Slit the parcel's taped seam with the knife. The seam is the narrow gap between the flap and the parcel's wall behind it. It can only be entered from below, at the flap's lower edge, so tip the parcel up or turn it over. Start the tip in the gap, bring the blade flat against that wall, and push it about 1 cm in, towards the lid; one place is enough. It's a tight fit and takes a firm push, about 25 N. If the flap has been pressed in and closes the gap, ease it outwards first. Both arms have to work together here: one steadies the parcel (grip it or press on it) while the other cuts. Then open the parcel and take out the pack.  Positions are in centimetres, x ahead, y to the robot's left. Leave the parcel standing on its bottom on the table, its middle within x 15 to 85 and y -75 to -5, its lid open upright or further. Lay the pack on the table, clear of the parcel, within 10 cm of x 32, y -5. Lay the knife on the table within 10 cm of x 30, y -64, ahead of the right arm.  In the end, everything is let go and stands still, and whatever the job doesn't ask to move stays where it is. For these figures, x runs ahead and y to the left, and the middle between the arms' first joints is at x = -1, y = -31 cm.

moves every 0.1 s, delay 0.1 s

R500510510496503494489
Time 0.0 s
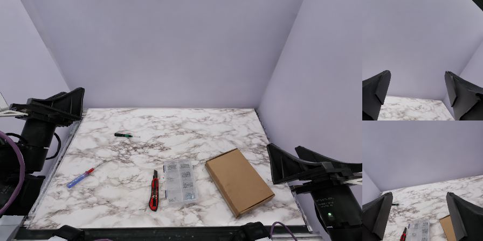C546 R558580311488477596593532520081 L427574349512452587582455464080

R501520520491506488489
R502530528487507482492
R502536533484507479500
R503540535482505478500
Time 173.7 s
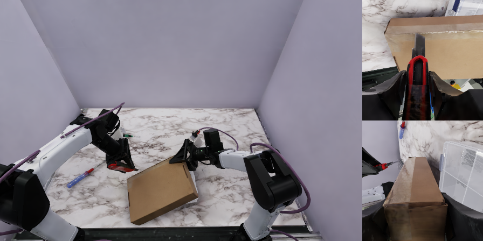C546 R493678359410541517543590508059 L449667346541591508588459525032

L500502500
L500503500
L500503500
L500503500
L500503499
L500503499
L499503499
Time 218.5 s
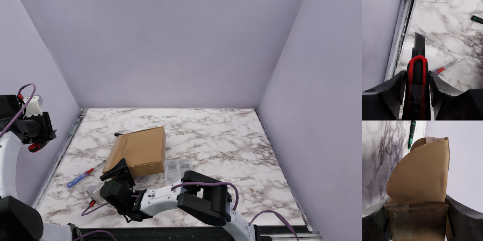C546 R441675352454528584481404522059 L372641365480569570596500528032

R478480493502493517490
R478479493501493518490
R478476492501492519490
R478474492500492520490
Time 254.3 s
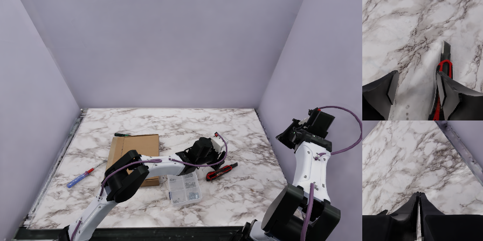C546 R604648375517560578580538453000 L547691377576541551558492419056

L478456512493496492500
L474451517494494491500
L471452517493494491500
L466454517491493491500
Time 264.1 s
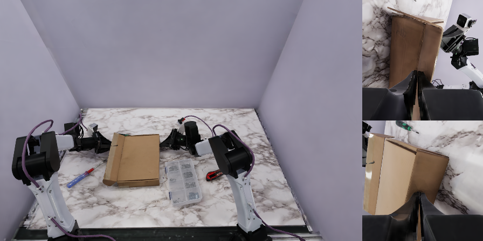C546 R475695397415535540549582531000 L420686391580536547530407520000

R501504498 L511461504502500497500
R500502498 L511464504502500497500
R500501499 L518460505503500496500
L523458506503500496500
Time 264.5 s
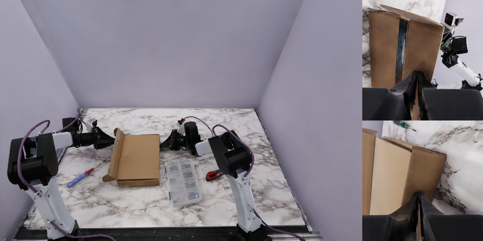C546 R475696397416536540549582530000 L423677391581535548528406520000

L526459506504500495500
L534462506505501495500
L538468506504500495500
L539475506503500495500
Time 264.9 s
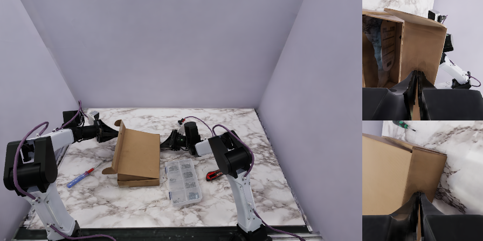C546 R475696397416536540549582530000 L430666392582530548525405517000

L541481507502499496500
L542484508502498498500
L541487509502497499500
R499499498 L543491509501496499500
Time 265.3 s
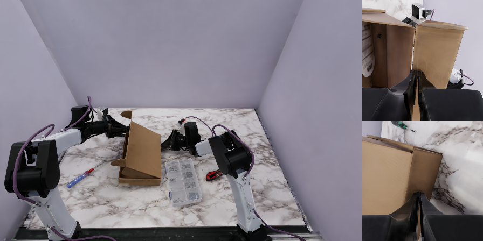C546 R475696397416537540550582529000 L443658392585525546521403514000

R499498498 L544495510501496500500
R498497498 L541499511500495500500
R498497498 L542503511500495502500
R498497498 L541503513500494502500
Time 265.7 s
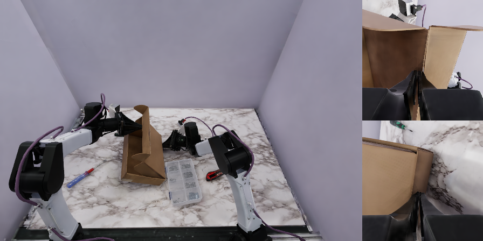C546 R475697397416537540550582529000 L457655392586525545521403515000

R499497498 L535502515501494502500
R500497499 L536502518502494503500
R500497500 L538502521503495504500
R500498500 L533504521502495504500
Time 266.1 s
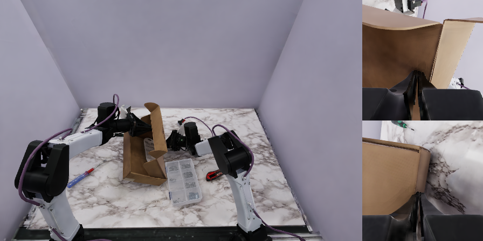C546 R475696397416537539549582530000 L471654392585528545523404516000

L536512520500495505500
L537519519498494505500
L529520519497494505500
L529522517497495505500
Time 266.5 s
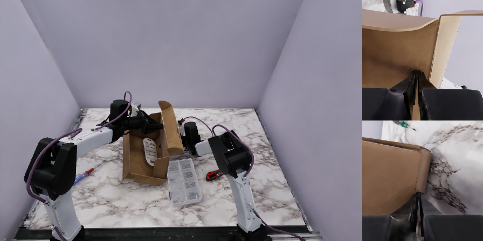C546 R475696397415536539549582530000 L481655393584531545527405516000

L526523517497495506500
L522522518498495506500
L520522516498495505500
L497518511497499510540
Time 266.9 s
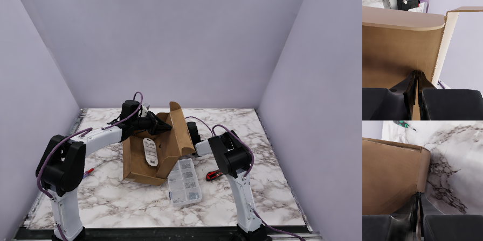C546 R475696397415536539549582530000 L490659394582537544531407519000

L476513509497504514540
R513495494 L466510506497507516540
R526490488 L462510503498509516526
R538484483 L463514499497510515523
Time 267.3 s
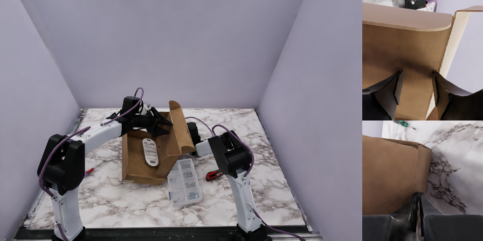C546 R475697395415537538549582529000 L486658394579546540541411521046

R543471486 L466516494496512515513
R547465491505502501500 L468517492495513515500
R543469490505501500500 L469519492495513514500
R541476486503499499500 L467524490494513514500
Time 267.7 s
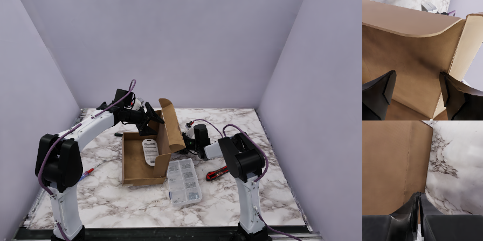C546 R487692389415536539548583527000 L476657393576557532554418519064

R541481484 L467527487493513515500
R541485484 L468528487493512514500
R544484486 L468529486493512514500
R544483488 L468530486494512515500
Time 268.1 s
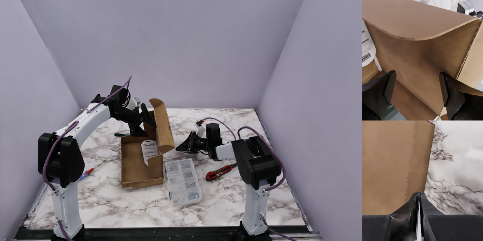C546 R500684385415535540548583529000 L466659388570568520566427516064

R542484489 L469530488494512515500
R543484492 L467531488495512516500
R544485493 L466532488495512517500
R542486494498498499500 L465531488495511516500
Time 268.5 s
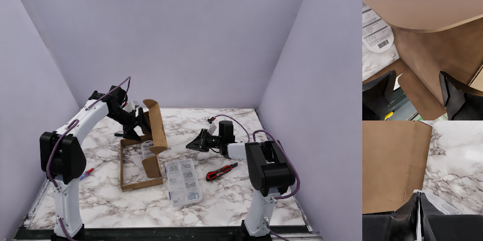C546 R511679385416534541548582530000 L460662384565575511574434511064

R542481499 L473526494496508513500
R540476503 L481522499497505509500
R538474505502497499500 L488518503498503506500
R528479502501497499500 L491516505499501504500
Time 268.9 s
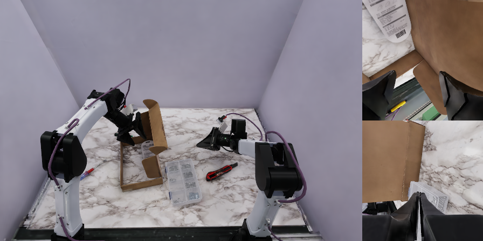C546 R525675387416535542549583528000 L454665380558581504581442507064

R523483498500497499500 L492516507499500503500
R520485497499497500500 L493515507499500503500
R520485498499497500500 L494514507499500503500
R519485499 L496510506
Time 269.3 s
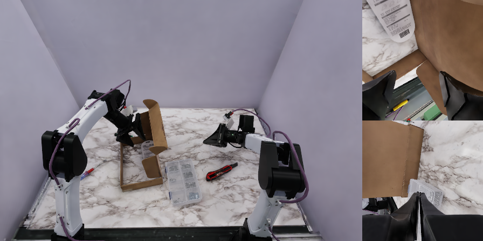C546 R530672387416536541549582529000 L453668380557582503582443507064

R518488499 L498503503
R514492498 L499498501
R512493498 L500496501
R513494499 L500496501
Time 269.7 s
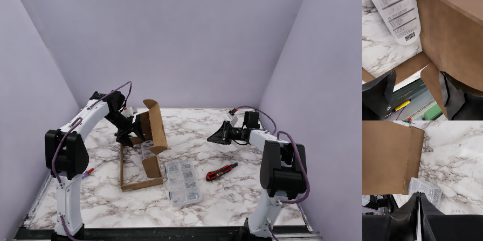C546 R534669388416536540549582530000 L452670381555583502583445508064

R514494500 L501497500
R513496500 L501498499
R509499499
R506501498498499502500
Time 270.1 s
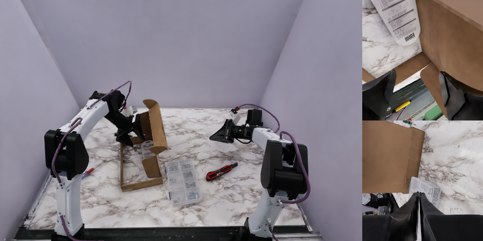C546 R536667388416536541550581531000 L452670382555583502583445507064

R505501498498499502500
R505501499
R505502499
R505501499
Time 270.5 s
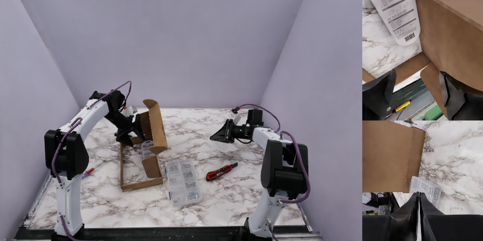C546 R537667388415535540549582531000 L452670382555583502583445507064

R503500499
R501498500
R500498500
hold
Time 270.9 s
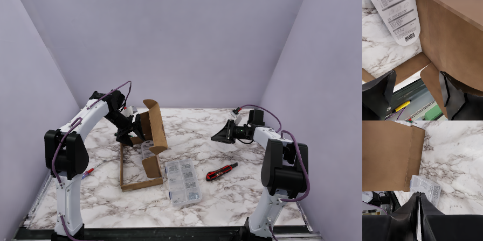C546 R538667388415535539548583530000 L452670382555583502583445507064

hold
hold
R491489498502498496500 L504511501500497500500
R482477496505496492500 L507523503500494499500
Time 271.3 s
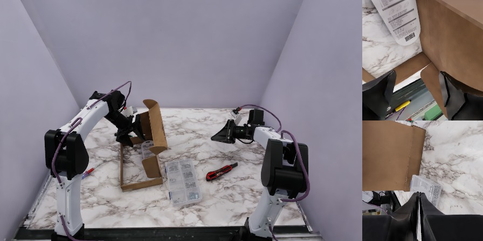C546 R538667388415535539548583530000 L452670382555583502583445507064

R474466494508495489500 L510533506500492499500
R477471494508496489500 L508524510503493499500
R476467491509497488500 L511523515505493500500
R479467492509498487500 L513524516506493500500
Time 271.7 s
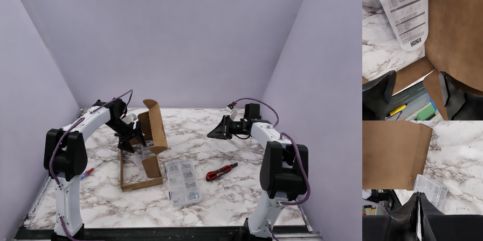C546 R531658387414537536550578538000 L453681381555583503582445516064

R476465492510498485500 L515530515505492500500
R480471493508498487500 L512523513505493500500
R480470492509498487500 L508518513505495500500
R481471492509499486500 L505514513506497500500
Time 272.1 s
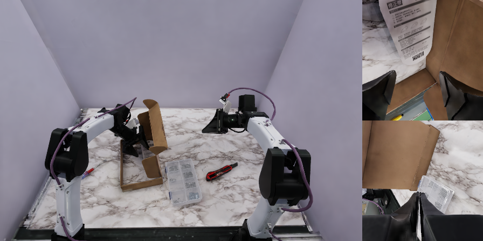C546 R525650385416542535554570546000 L455688381555583506581445520064

R477467491509498484500 L504516511505499501500
R481472491508499487500 L503513508503499501500
R481470490509499487500 L503515507
R482472490509499486500 L503520505
